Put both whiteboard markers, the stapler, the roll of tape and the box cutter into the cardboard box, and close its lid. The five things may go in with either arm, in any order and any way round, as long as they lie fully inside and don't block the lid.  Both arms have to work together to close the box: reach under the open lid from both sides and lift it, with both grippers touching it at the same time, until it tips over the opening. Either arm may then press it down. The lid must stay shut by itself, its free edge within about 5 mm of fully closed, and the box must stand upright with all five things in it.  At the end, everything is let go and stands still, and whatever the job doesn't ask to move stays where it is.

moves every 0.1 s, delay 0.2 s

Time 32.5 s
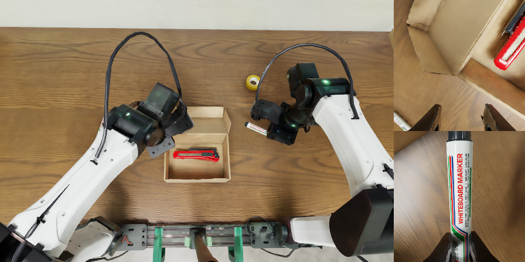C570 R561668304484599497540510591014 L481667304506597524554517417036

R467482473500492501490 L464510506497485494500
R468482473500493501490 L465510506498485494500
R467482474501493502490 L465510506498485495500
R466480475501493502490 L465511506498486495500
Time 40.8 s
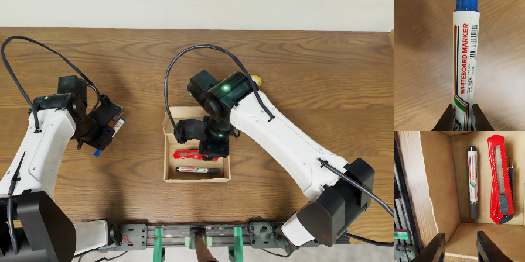C570 R517659291481595475509527596032 L446677302511599505586494449014

R529491536509505502508 L527478492504516498490
R528493537510504502508 L528480490504516498490
R527494537509503502500 L529480491504516498490
R527496539509503501508 L529479491504516498490
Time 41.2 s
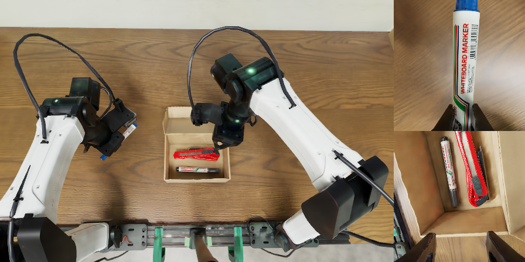C570 R527659301478595480518524595045 L454673297513599503577492436014

R526499541509503501508 L529479490504516497490
R527501541508503500500 L529478492504516497490
R527501540508503500509 L529476493505515497490
R527500540508503500508 L530476493505515496490
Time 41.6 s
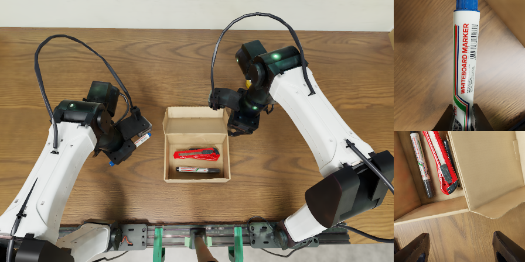C570 R536660312474596486524520595052 L464670291514599498565490425014

R527500540508503500500 L530477493505515496490
R528500541508503500508 L530477492505515496490
R528501541508503500508 L531477492504514496490
R528501541508504500505 L531476491504514496490
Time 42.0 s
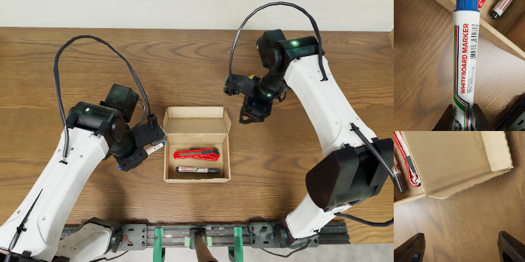C570 R546662323473596492529517594063 L473666286514599495552488416014

R528501540507504500509 L532478492504514495490
R528500540507504500508 L533480493504513495490
R528500540507504500500 L534481493503512495490
R524504540507504500505 L536486497502512496490
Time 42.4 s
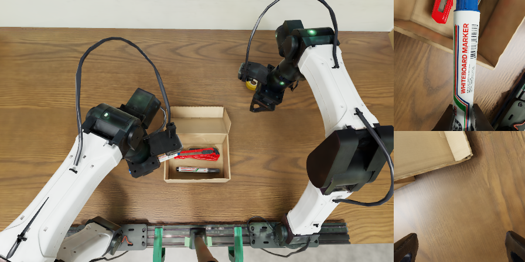C570 R556664335472596498535513593075 L482661282515599493537488408014

R520508541506504501505 L537492501501512496490
R516511541506505501500 L537497503500512497490
R509516541506505501500 L535501508500512497490
R503519539506506501500 L535503515500513496490
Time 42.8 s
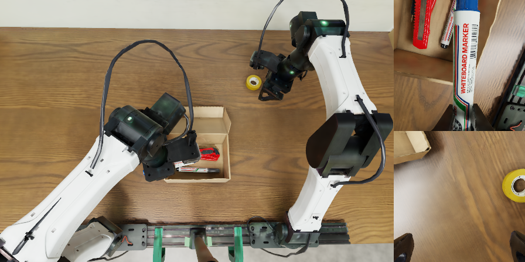C570 R563669347471596503540509591079 L492660279514598490523486404014

R499519536506506501500 L532506517501513495490
R498512526504505501500 L524502514502511495490
R497509523503505501500 L521501513502510495490
R497506524504504501500 L520500514502508495490
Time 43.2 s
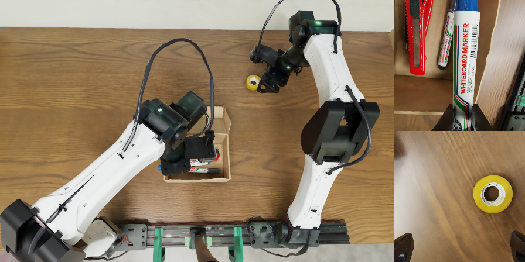C570 R565677356471595508544506590079 L500664282513598486513484402014

R497507524504504501500 L519502514502508496490
R496507520503503501500 L517502512502507496490
R496505517503503501500 L516500512503506496490
R496502516503502501500 L515498511503505495490
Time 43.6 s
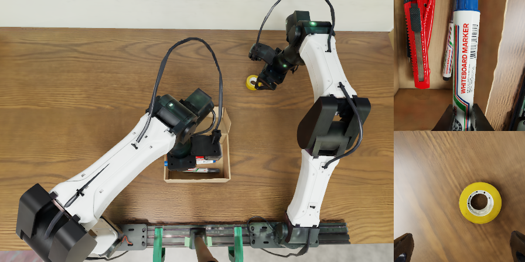C570 R565681361471595510546505589079 L503667285513598484508483402014

R496500515503502501500 L514497510502505496490
R496500515503502501500 L514497510502505496490
R496501514502502501500 L514498510502505496490
R497502513502502501500 L513498509502505496490
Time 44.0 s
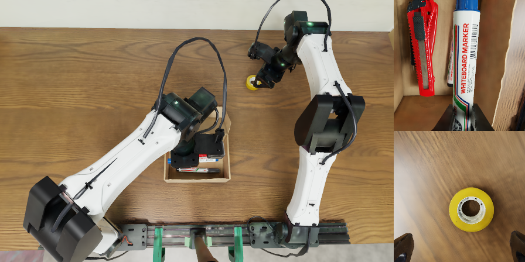C570 R565683364471595511547504588079 L505668287514598484506483402014

R497501509 L512497508502504496490
R497498506 L511495507502504496490
R496496506 L511494507503503496490
R496496506 L510494507503503496490
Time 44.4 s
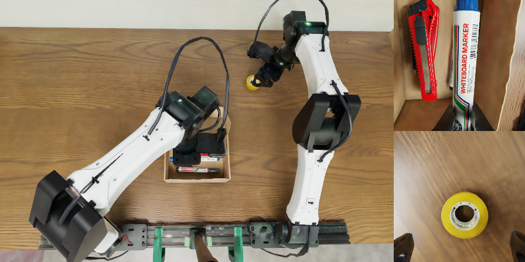C570 R564685366470595512547504588079 L506669288513598484505483402014

R497497505 L510495506502503496490
R497497505 L509495506502503496490
R498497505 L507496505502502497490
R498498503 L504497502
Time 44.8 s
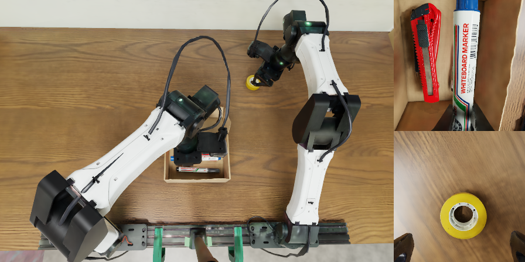C570 R564684367470595513548503588079 L507668289515598485503484401014

L503499501
hold
hold
hold
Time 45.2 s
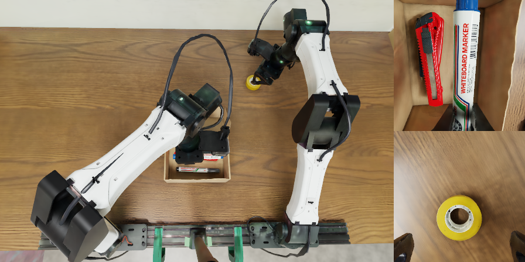C570 R564683368470594514549503587079 L509668289516598486502485401014

hold
R499511500 L500515498497500500490
R498520500 L499529495494500500490
R498522498 L496531491492500501490
R498524494 L491538486489500503490
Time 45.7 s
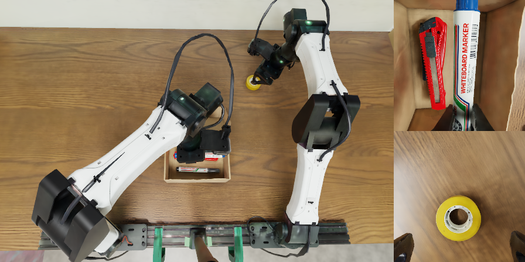C570 R564685369470594516549501587079 L511670291519597487501486401014

R498522496 L492537488490500502490
R497521496 L492538488490500502490
R497516496 L491529489491500503490
R497514496 L490524491493499502490
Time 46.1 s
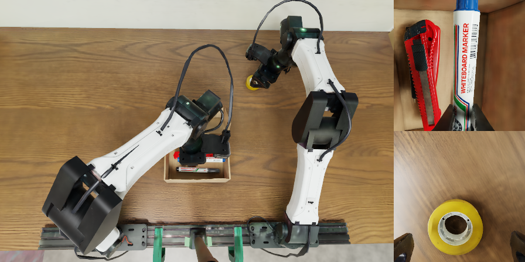C570 R564692368470594515549502587079 L511681288518596479499478402014

R498514496 L491521493495499502490
R498515495 L490522492495499502490
R498513495 L489520492495499503490
R498512496 L489518492495499503490
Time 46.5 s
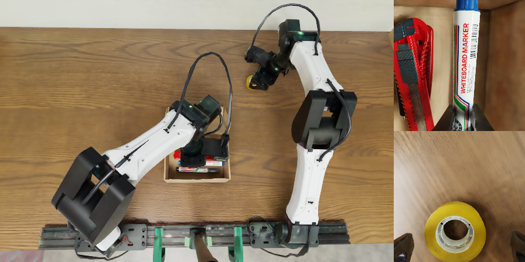C570 R564694368470594515549502587079 L512686288518595476498476403014

R498511496 L489514493496498502490
R498512496 L489514493496498502490
R498513495 L489514493496498502490
R498514495 L489515493496498503490
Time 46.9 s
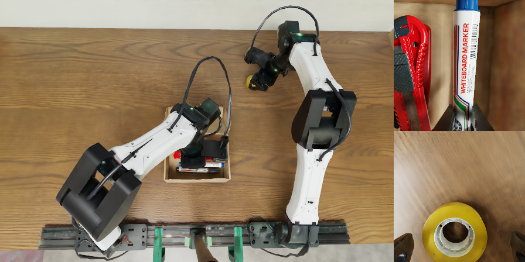C570 R564695369470594515549502587079 L512689287518595475498475403014

R498513495 L488514493496498503490
R498511495 L488512493496498503490
R498509495 L489509493496498503490
R498508496 L489508494497498503490
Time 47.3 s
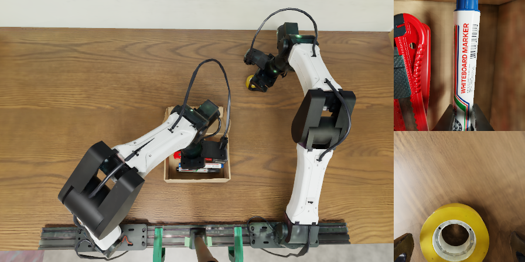C570 R564696368470594515549502587079 L511691287518595474498474403014

R498508496 L489508494497498503490
R498508496 L489507494497498503490
R498507496 L491505496497499502490
R499504498 L494503498
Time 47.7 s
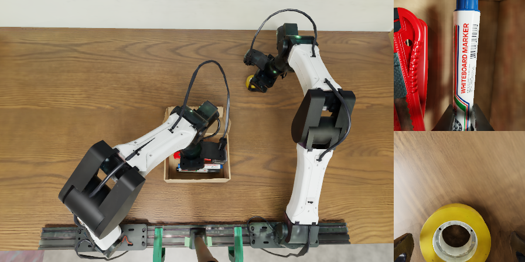C570 R564698368470594514549502587079 L510692286517595473499473404014

L497502498
L498501498
hold
hold
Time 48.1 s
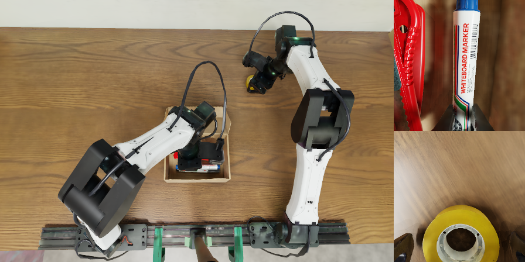C570 R563698367470594514549503587079 L509693286516595472500472404014

hold
R501500500500500499460 L500500499500500500514
R501500500500500499460 L500500500500500500513
R501500500500500499460 L500500500500499500511
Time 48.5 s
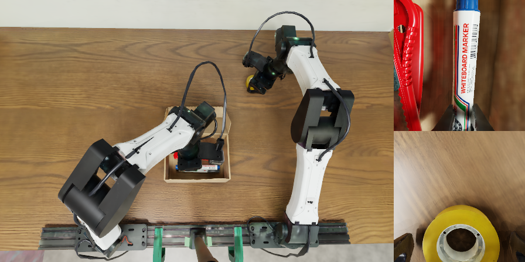C570 R563698367470594513549503587059 L509693286516595472500472404015

R501500500500500499460
R500500500500500499460
R501500500500500499460
R501481500 L500478500
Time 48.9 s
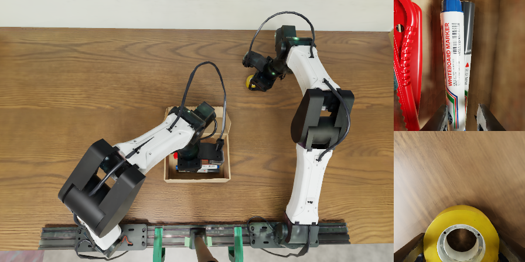C570 R563698367470594513549503587054 L509693286516595472500472404026

R500461500 L500457500500498500500
R500441504505500500490 L502446508500491495500
R500429511511499501490 L507442518502483489500
R499425508516496502490 L501446519500477488500
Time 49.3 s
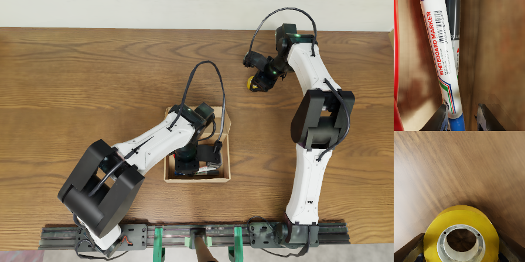C570 R564693366471595510549505587054 L506687283513593466503465406026

R499415509522494502490 L497451518497476489500
R499425506520494502490 L500463514499483491500
R495429499514493502490 L498467516500484491500
R493438491507493502490 L494468517499483491500
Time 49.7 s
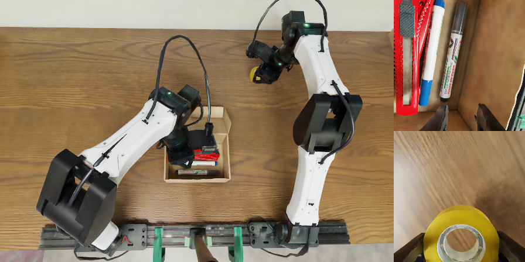C570 R563678367471594520546496589054 L503675288528590466521460411026

R493447493505494502490 L493469517500484492500
R486450490506493502490 L491470520501484492493
R479457481503492502490 L488472520500483492493
R479463479502492502490 L489475519500485492500
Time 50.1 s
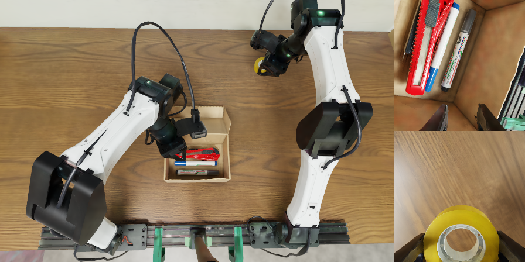C570 R562666365470593520543494590054 L499671291538586466534454418023

R477461476502492502490 L488476520500485492500
R477460471500493501490 L487476520500484492500
R479461470500493501490 L487478520501485493500
R477466470503493501490 L487480520500485493493
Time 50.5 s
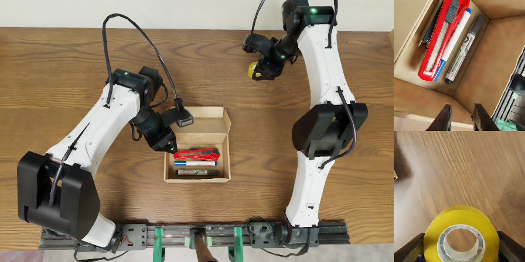C570 R556666356470595508536504593054 L492668296548582469545447428020

R477471467505493502490 L487480520500485493493
R477473463505494502490 L485481521500485494500
R476473463506494502490 L485485522499484494500
R476475463506494502490 L485489523498484494500
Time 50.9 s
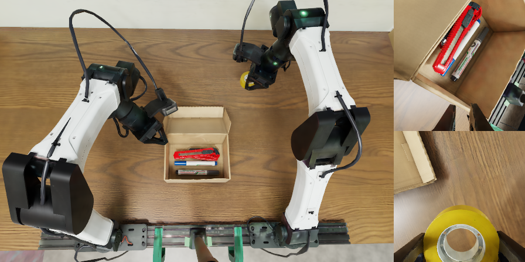C570 R548663345470595502529508595054 L486665300557578475553442439013

R477478465506494502490 L485493523497484494500
R477480465506495502490 L487499523496484494495
R477480464505495502490 L489503523497484494495
R478480464505495502490 L491505522497484494500
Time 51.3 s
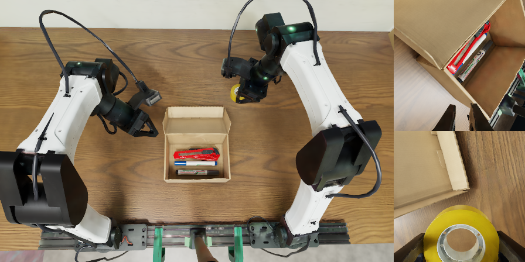C570 R540662333469595500521506597054 L479665305565574482560436452010

R477480465505495503490 L494511518495484494500
R478482465505496503490 L497517513493483494500
R478483465505496503490 L499520511491484494500
R478483465505496503490 L501520508491483493492
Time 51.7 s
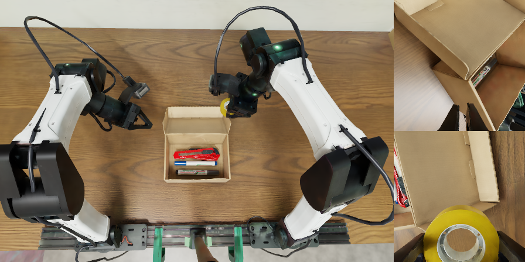C570 R531662321470595498514506599054 L476669312571570492563432462008

R477483465505496503490 L502522508491482493492
R478484466504496503490 L503521506490482493500
R478487465504496502490 L504520506489482493500
R479489465504497503490 L505521506489482493500
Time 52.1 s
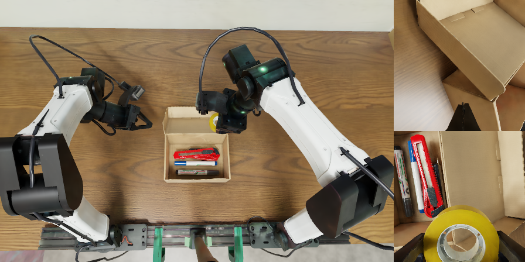C570 R523662309470595497507506600054 L476678315575566501564427476000

R480490467504497503490 L505520505489482493500
R488488479503499503490 L504512501490487494500
R492492487503500503490 L503513502491491496500
R495497491503500503490 L503516505495495497500
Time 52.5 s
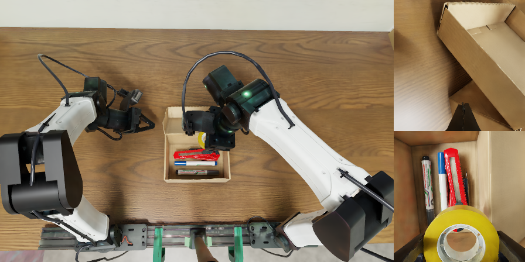C570 R516663298470595495501505600054 L477685317578562509563423492000

R495499489503500503490 L502519505496497498500
R495496490504499503490 L503517503496498499500
R496493492504500504490 L503513503
R497491494504500504490 L503510503
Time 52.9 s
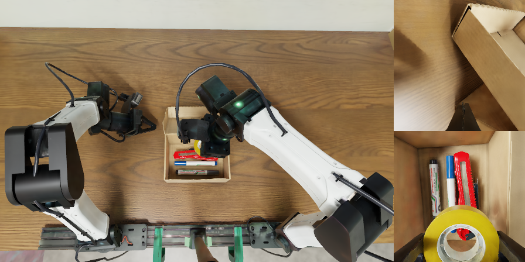C570 R514667295471596495500506600054 L477691318578561510562422497000

R498490495504500504490 L503509502
R497490496504500504490 L503509502
R497490496504499504490 L503509502
R497491496503499503490 L503509502
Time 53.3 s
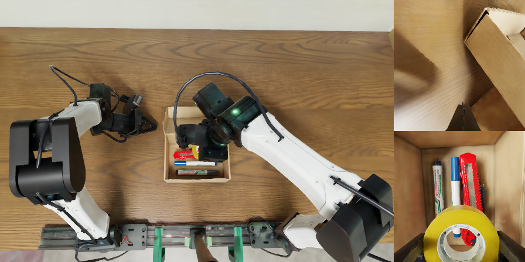C570 R514669294471595495499505600054 L477694319578561511562421498000

R498489496503500503490 L503506502
R498487498504500504490 L503503501
R499487499504500504490 L503501501
R499486500504500504490 L503501501
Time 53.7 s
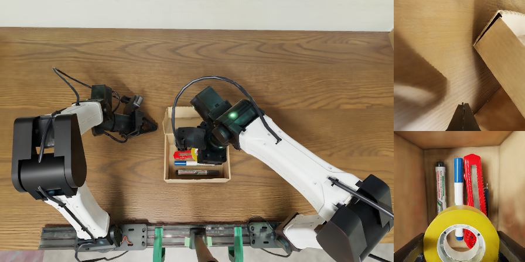C570 R513671292471596494499505600054 L477696320578561511562421499000

R499485500504500504490 L503501501
R499485500504500504490 L503500501
R499487500503500503490 L503500500
R499493500 L503500500
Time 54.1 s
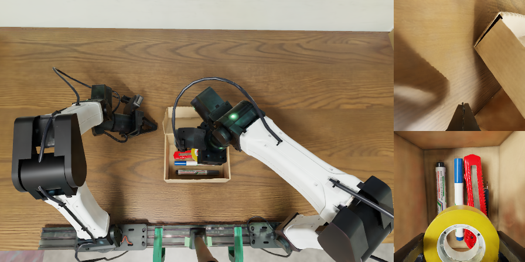C570 R513669292470595497499503600054 L477696320578561511562421499000

R499498500 L502500500
hold
hold
hold
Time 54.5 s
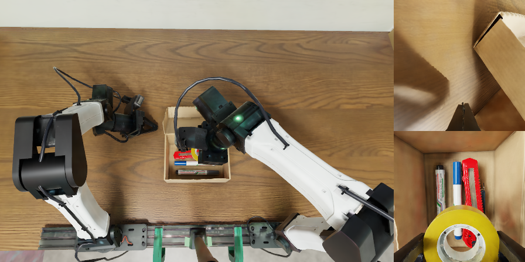C570 R513667292468595498499502600054 L477696320578561511562421499000

R500514500
R500528501
R503537498
R505537496497499498490
R504533496497499498490
R504531497497499498490
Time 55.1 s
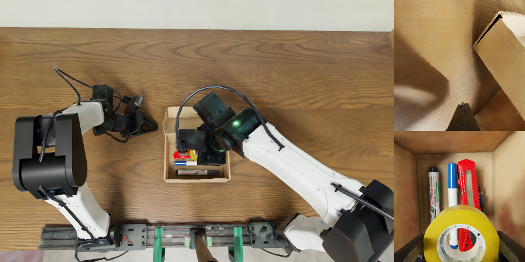C570 R512675293466594500499499600054 L477696320578561511562421499000

R504529496496499497490
R504526496496499497490
R504523497496499498490
R504521497497499498490
